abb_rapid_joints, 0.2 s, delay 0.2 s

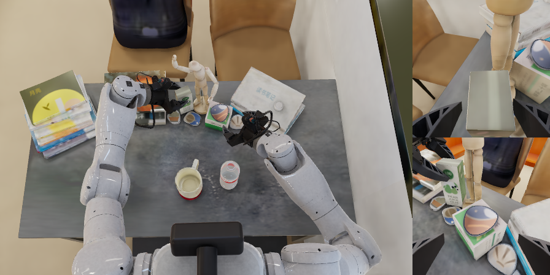R joints 98 51 -118 -108 35 40 3, 482 -93 146, 66 48 -58, 59 -81 0, 80. L joints 41 -75 -65 -37 9 11 -64, 606 95 107, 31 -68 -66, -91 -41 0, 66. Camera 13 -9 1305, 34 1 -94, -1 -100 -2
T_ROB_R: MoveAbsJ [98.2,51.2,-118.4,-107.6,35.1,40.1,3.3], vmax, fine, tool0;
T_ROB_R: g_MoveTo 80.3;
T_ROB_L: MoveAbsJ [41.0,-75.3,-65.1,-37.3,8.9,11.0,-64.4], vmax, fine, tool0;
T_ROB_L: g_MoveTo 65.7;

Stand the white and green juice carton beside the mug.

T_ROB_R: g_MoveTo 80.8;
T_ROB_L: MoveAbsJ [40.1,-76.3,-64.7,-35.9,9.3,10.9,-63.9], vmax, fine, tool0;
T_ROB_L: g_MoveTo 9.1;
